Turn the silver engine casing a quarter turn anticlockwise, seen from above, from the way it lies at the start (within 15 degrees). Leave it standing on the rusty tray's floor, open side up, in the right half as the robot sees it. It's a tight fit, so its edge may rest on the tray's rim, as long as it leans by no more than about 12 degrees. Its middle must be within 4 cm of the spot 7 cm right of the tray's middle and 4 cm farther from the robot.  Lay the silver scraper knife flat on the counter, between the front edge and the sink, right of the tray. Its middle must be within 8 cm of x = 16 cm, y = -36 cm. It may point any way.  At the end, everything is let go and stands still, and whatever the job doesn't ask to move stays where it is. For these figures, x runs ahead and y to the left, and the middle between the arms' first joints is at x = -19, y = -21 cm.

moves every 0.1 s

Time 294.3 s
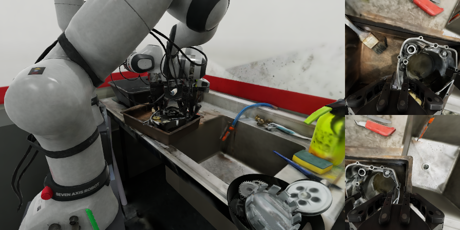C524 R518611478495600504578507438028e504485374 L480613498505600496586494449027e415453480

hold
L499497499
L499497498
L499497498
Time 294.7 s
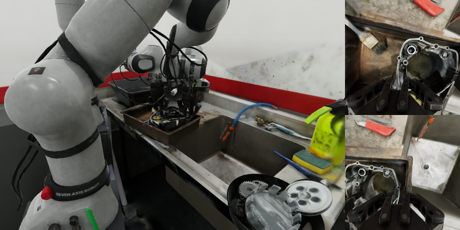C524 R518611478495600504578507438028e504485374 L480613498505600496586494449027e416453480

L499497498
L499497499
L499497499
L499497499
L499497499
L498497499
L498497499
L497498499
L496499499
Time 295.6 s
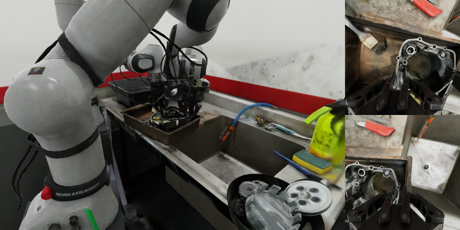C524 R518611478495600504578507438028e504485374 L481612498506600496586493450027e415453480

L497500499
L498500499
hold
hold
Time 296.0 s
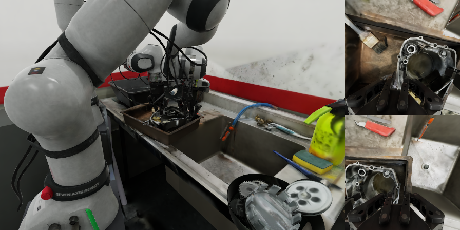C524 R518611478495600504578507438028e504485374 L480612498505600496586493450027e414453480

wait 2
R500496499 L500491501
R500492499 L500482501
R500487499 L501467502
R500482498 L502456503
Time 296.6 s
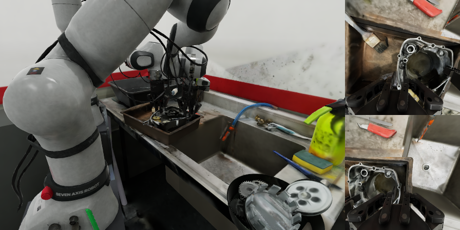C524 R518610479494600505578508438028e504485373 L480609497504600496586494450027e411452480

R500480496 L502450505
R501470494 L506456513501507498500
R501461492 L510466520502513498500
R505455485 L514481527502520499500
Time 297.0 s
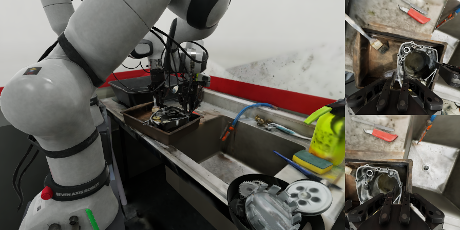C524 R518604480494600506578509438028e504483371 L481596498506600495584492447027e395449480

R509452478497501500500 L518493532503525500500
R515459468497503500500 L522501536503527501500
R519467460497504499500 L526506539504528502500
R520474455497505499500e473466477 L528510541504529502500
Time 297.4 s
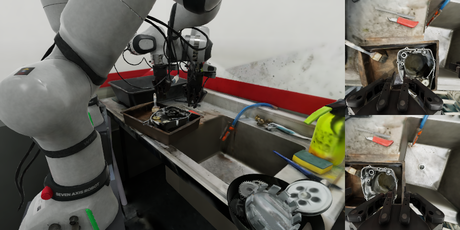C524 R524592474495600506575508435028e501476364 L485592506507600494567491426027e396449482

R520477454497505500500e472467479 L530513541504529503500
R520477455497505500500 L531514540504529503500
R521475457497505499500 L532514539503529503500
R520474458498505499500 L532514539503529503500
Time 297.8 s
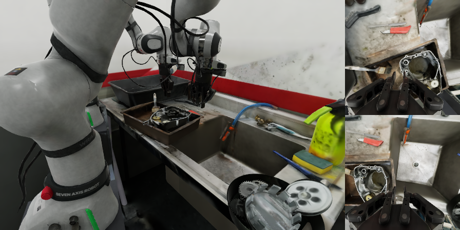C524 R532587462495600505571507430028e496469358 L491592516505600496543494410027e405451483

R520474458498505499500 L532514539502529502500
R520474458498505499500 L531514540502528502500
R520475458497505499500 L531514540502528502500
R519475458497505499500 L530514540502528502500
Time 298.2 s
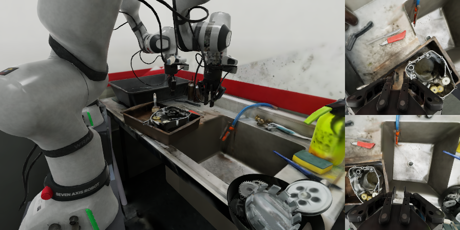C524 R539582453496600505568506427028e492465353 L497593525504600496519495402027e413453484

R519474459497505499500 L531514539502528502500
R519473460498505499500 L532515538502529502500
R520473460498505499500 L532515537501529502500
R520473460498505499500 L533516536501529502500
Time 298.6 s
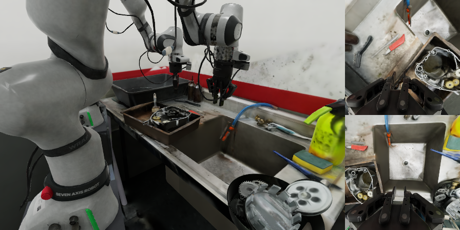C524 R547577442497600504564505423028e487461348 L503592535503600498491498400027e420455487

R520473460498505499500e464482503 L533517536501529502500
R520473461498505499500e464483505 L533517536501528502505
R520473462498505499500 L533518535501528502505
R521472461497505499500 L533518535500529502505
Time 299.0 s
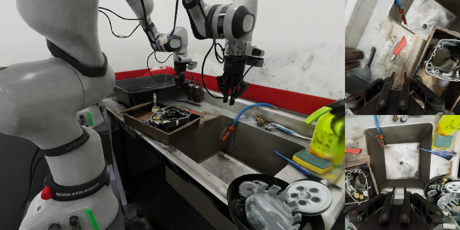C524 R554571431497600503559504419028e482458347 L510593545502600499464500407032e427459490

R522471462498506499500 L532518535500529502500
R523471463498506499500 L530519532500529501500
R524469464499505499500 L528521529501529501500
R524468466500505499500 L524522524501529501500
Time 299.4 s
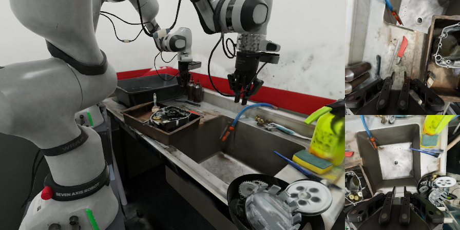C524 R562566418499600501553501415028e477456346 L517593554502600500437501422032e434464495

R524467467500505499500 L521523520501529502500
R523467468500505499500 L522527523501527502500
R522468469500505500500 L523532527501524502500
R517471476500504500500 L522541527501517503500
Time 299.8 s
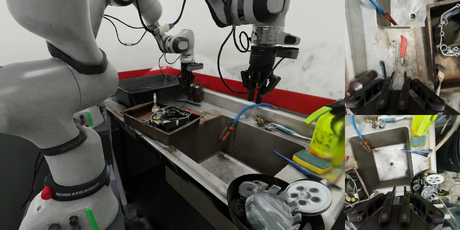C524 R570561407500600499548500412028e475455345 L521596559502600500421502439032e438468498

R512475484 L519547525501511503500
R507478491 L517549520501507503500
R504480495 L516546516501505502500
R502481497501501500500 L515540514501504501500
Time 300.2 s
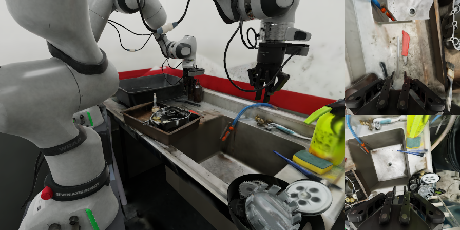C524 R573559403500600499547499411028e475455344 L524605563500600500418500442032e443474502

R501483498 L513533512501504500500
R501483498 L511529510501504500500
R501483498 L509527508500504500500
R501483498 L509527507500504500500
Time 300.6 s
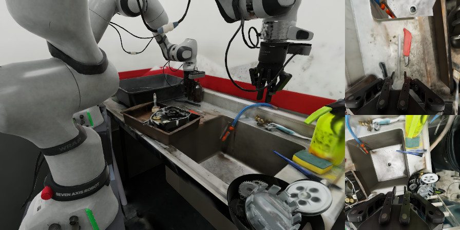C524 R574558402500600499546499411028e475455344 L525608564500600500418500443032e445477504

R501482498 L508528506500504500500
R501482498 L508529506501503500500
R501483498 L508530506501503499500
R500483499 L509527506501503499500
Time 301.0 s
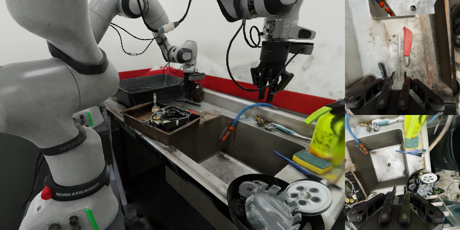C524 R575558401500600499545499411028e476455343 L525611565499600500418500443032e446478504

R499484500 L508524505500503499500
R499484501 L508521505500503500500
R499484501 L508519505500503500500
R499484501 L508519505500503500500
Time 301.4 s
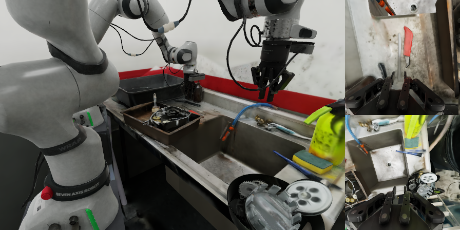C524 R575557401500600500546500411028e475455344 L525612565500600500418500443032e447479505

R499486501 L507519504500503500500
R499490501 L506518504
R498496502 L504515504
R498500502 L502509503
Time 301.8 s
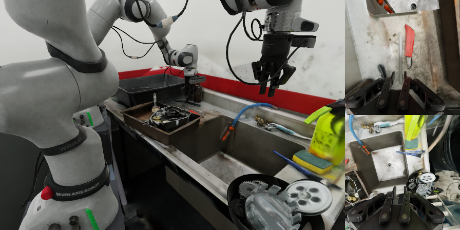C524 R575553401500600500546500411028e473454345 L527617566500600500417500445032e449482507

R499503501 L501502502
R500504500 L500497500
R500504500 L499495499
R500504500 L498495498
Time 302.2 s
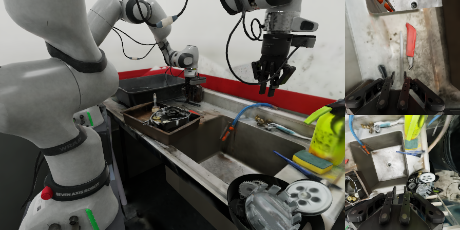C524 R574553401500600500546499411028e472454345 L528618567500600500416500445032e449484507

R500503501 L497496497
R500503502 L497496497
R501502502 L497496497
R501502502 L496497497
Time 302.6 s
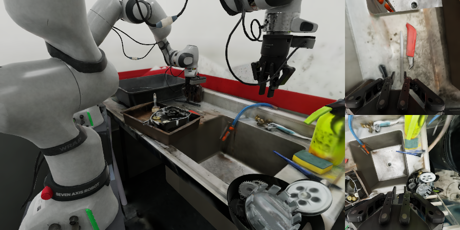C524 R574553400500600499546499411028e472454345 L528617567500600501416500445032e449484507

R501501502 L496498497
R501501502 L495499497
R501501502 L496500497
R501501502 L497500498
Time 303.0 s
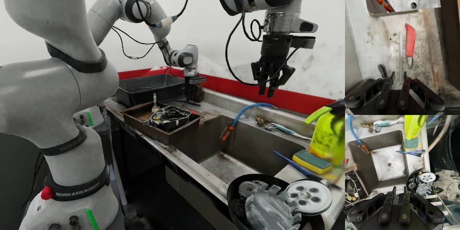C524 R574554400500600499546500411028e473454345 L527617566500600500416500445032e449483507

R502501502
R502500502
R502500502
hold
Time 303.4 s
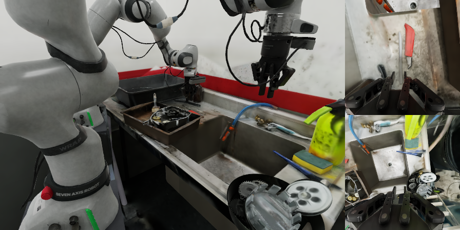C524 R574554401500600500546500411028e473454345 L527617566500600500416500445032e449483507

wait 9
L500507502
L498513503500499500500
L498522505
L498529506
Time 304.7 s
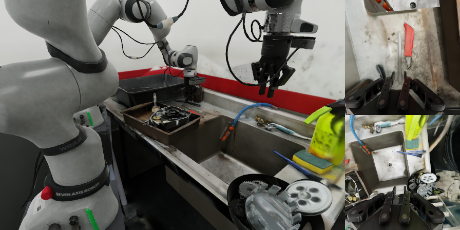C524 R574554401500600501546501411028e473454345 L526617566499600500416499445032e449483507

L500529507501498499500
L502528507
L504524506
L505518506
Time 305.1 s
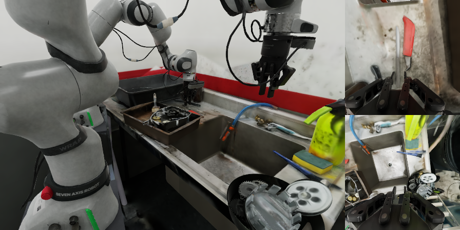C524 R575554401500600500546500411028e473454345 L524624566498600500417499444032e451486508

L506516506
L507515506
L507514506
L508515506
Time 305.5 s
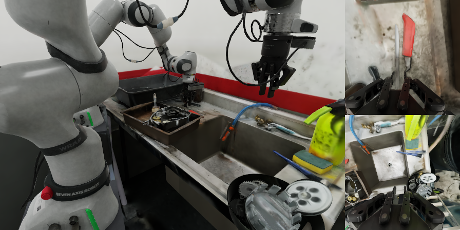C524 R575554401500600500546500411028e473454345 L524626566498600500417499444032e451487508

L508515506
L508515507
L508515507
L508514507
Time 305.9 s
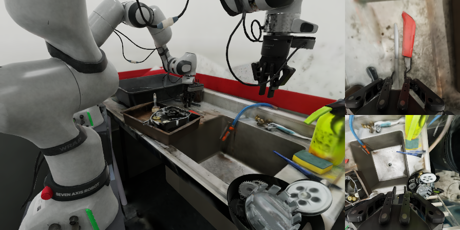C524 R575554401500600500546500411028e473454345 L524628566498600500417499444032e452488509

L508512507
L508510507
L508509507
L508508507
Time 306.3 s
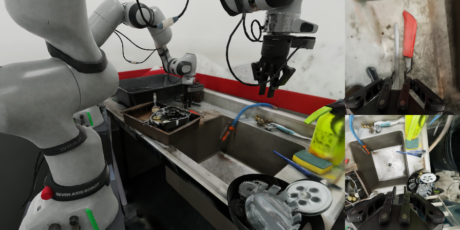C524 R574554401500600500546500411028e473454345 L524629566498600501417499444032e452489509

L507508506
L505507504
L504504502
L502501500
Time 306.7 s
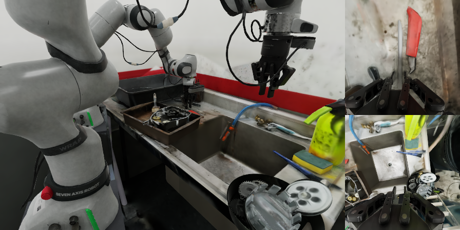C524 R574554401500600500546500411028e473454345 L526631568500600501417501444032e453491510

L500501498
L499501497
L499501497
L499501497
L499501497
L499501497
L499501497
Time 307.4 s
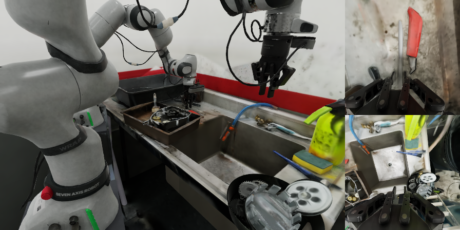C524 R574554401500600500546500411028e473454345 L526631568500600501418501443033e453491510

L499501498
L499501498
L499500498
L499499498
L499499498499501500467
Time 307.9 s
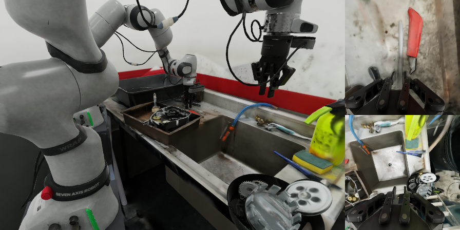C524 R574554401500600500546500411028e473454345 L526631568500600501418501443032e453491510

L499499498499501500467
L499499498499501500469
L498500499500501501486
L498500499500501501487
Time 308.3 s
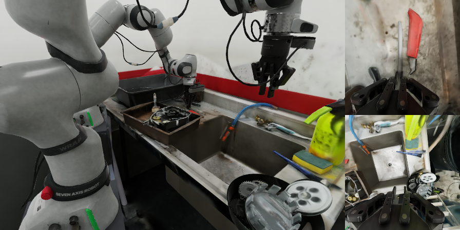C524 R574554401500600500546500411028e473454345 L526631568500600501418501443012e453491510

L498500499500501501487
L498500499500501501487
L498500499
L498500499
L498500499
L498500499
L498491499
L498482499
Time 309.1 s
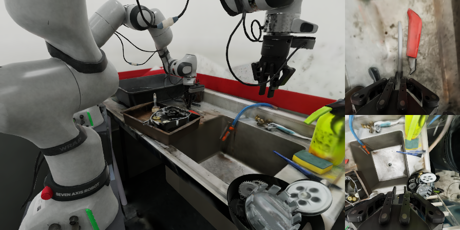C524 R574554401500600500546500411028e473454345 L526631567500600500417500444012e452490510

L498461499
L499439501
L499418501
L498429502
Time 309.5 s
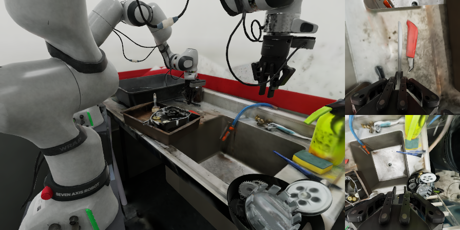C524 R574554401500600500546500411028e473454345 L528619566500600498417499444011e450485508

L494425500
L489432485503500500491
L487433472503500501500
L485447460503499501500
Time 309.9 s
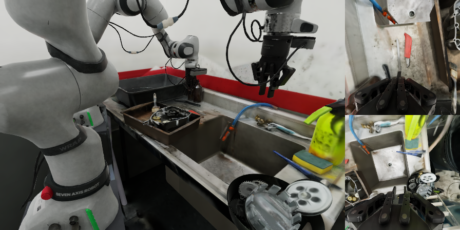C524 R574554401500600500546500411028e473454345 L528602562501600497416499445000e444476504

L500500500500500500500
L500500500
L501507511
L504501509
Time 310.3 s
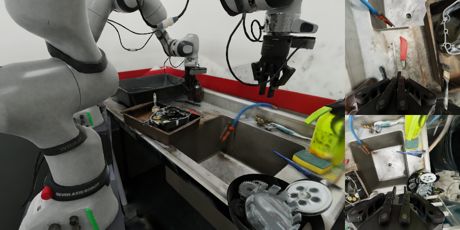C524 R574554401500600500546500411028e473454345 L526601558499600496416497445000e442473502

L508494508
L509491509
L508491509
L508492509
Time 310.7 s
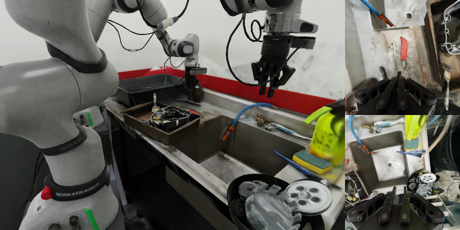C524 R574554401500600500546500411028e473454345 L527601558499600497416497446000e442474502

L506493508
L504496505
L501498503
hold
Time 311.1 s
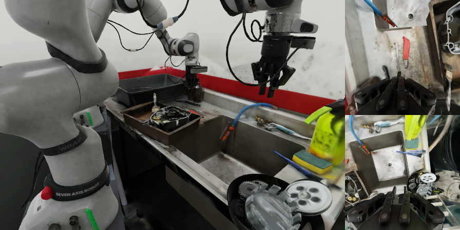C524 R574554401500600500546500411028e473454345 L528600560501600497416499445000e442474503

hold
hold
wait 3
L501508502501500501514
L504516504501499500508
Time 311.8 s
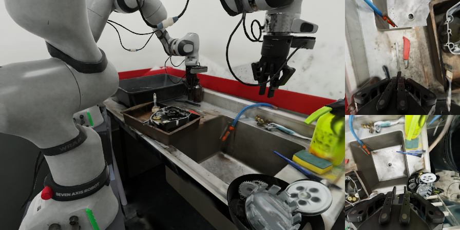C524 R574554401500600500546500411028e473454345 L528600560501600497416499445007e443474503

L508530508502498500521
L512541512503497500510
L512535510502497500514
L515537512502496500517
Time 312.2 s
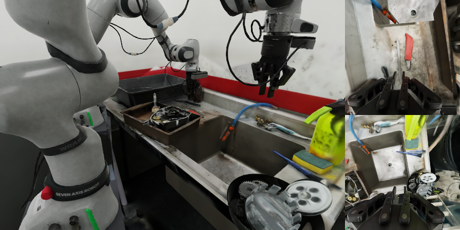C524 R574554401500600500546500411028e473454345 L530610562502600499417501444023e446479505

L516536513502496500516
L514528511502496500514
L512528510502497500500
L510526508
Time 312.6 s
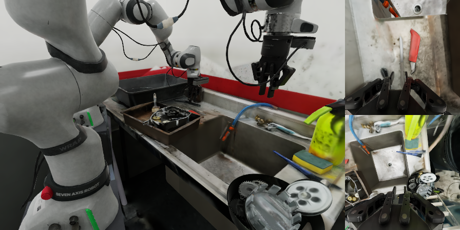C524 R574554401500600500546500411028e473454345 L532619564502600501419502442038e451485507

L508522506
L506520505
L505517504
L505512504
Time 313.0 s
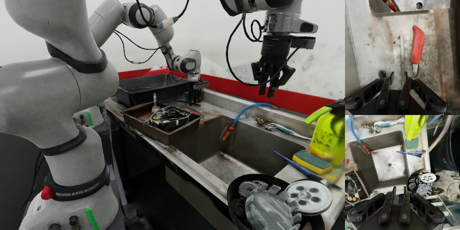C524 R574554401500600500546500411028e473454345 L533624565502600501419502442038e453489508

L504511503
L504510503
L504509503
L504509503
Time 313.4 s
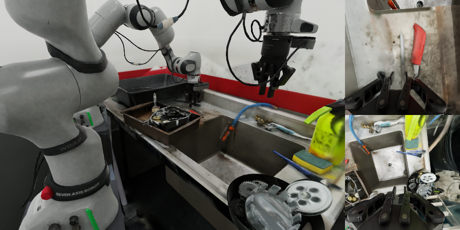C524 R574554401500600500546500411028e473454345 L533627565502600501419502442038e453491509

L504509503
L504509503
L504509503
L504507503
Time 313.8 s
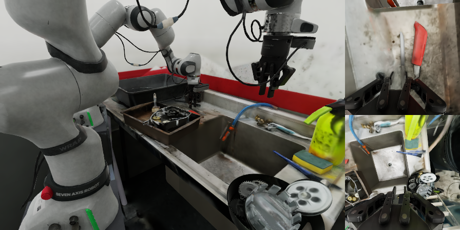C524 R574554401500600500546500411028e473454345 L533629565502600501419502442038e454492509

L504505503
L504504503
L503503503
L503502502
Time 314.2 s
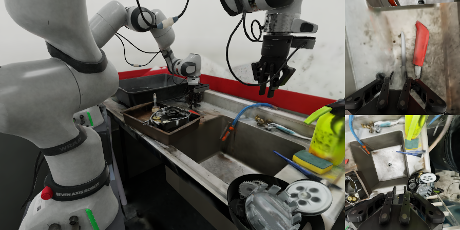C524 R574554401500600500546500411028e473454345 L534629565502600501419502441038e454493510

L501502501
hold
hold
hold
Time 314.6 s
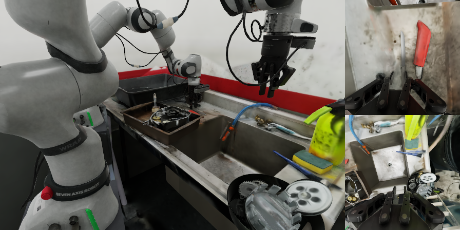C524 R574554401500600500546500411028e473454345 L534630565502600501420502441038e455494510

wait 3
L498499497
L496499495499500501500
L495499494
L493499493499500502500
L491499491
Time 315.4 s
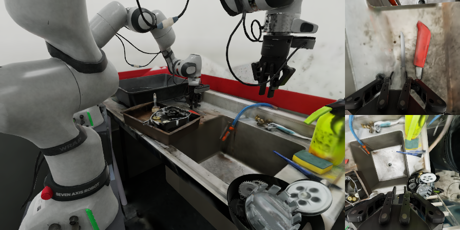C524 R574554401500600500546500411028e473454345 L534630565502600502419502441038e455494510

L491499491
L491500492
L491500493
L492501494
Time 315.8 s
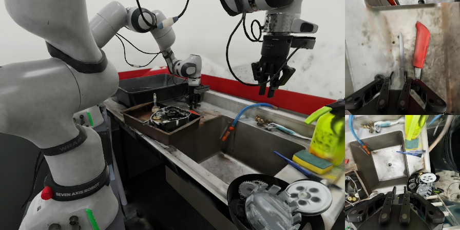C524 R574554401500600500546500411028e473454345 L534631564501600501419502441038e455494510

L492502494
L493501495
L493501495
L493501495
L493501495
L493501495
L493501495
L493501495
L493501495
L493501495
L493501495
L494501495
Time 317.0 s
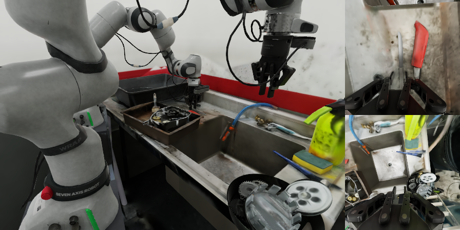C524 R574554401500600500546500411028e473454345 L533631564501600501420501441038e455493510

L495501496
L497501497
L498501498
hold
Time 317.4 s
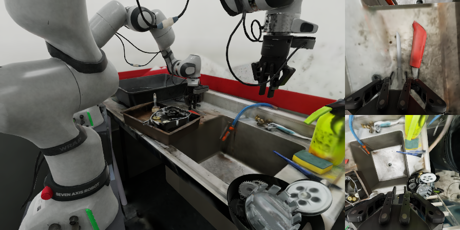C524 R574554401500600500546500411028e473454345 L532631563500600501420501441038e454493509

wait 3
L499500499500498501500
L498499498
L498499499
L498499499
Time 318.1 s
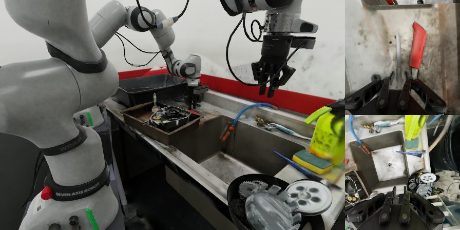C524 R574554401500600500546500411028e473454345 L532631563500600501420500440038e455492509

L498499500499499500461
L499499500499499500461
L499499500499499500463
L499500500499499500480
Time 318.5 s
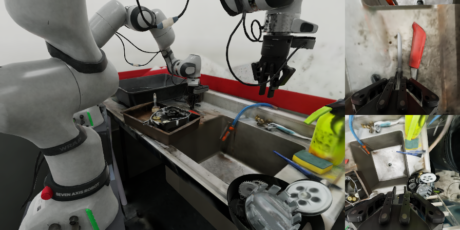C524 R574554401500600500546500411028e473454345 L532631562500600501421500439011e454492509

L499500501499500500489
L499500501499500500489
L500500500499500500489
L500500500
L500500501
L500500501
hold
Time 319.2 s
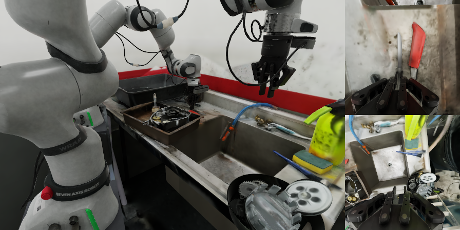C524 R574554401500600500546500411028e473454345 L531631562499600500421500439011e454492509

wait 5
L502500501
L502500501
L502501501
L502500501
L502500501
L503500501
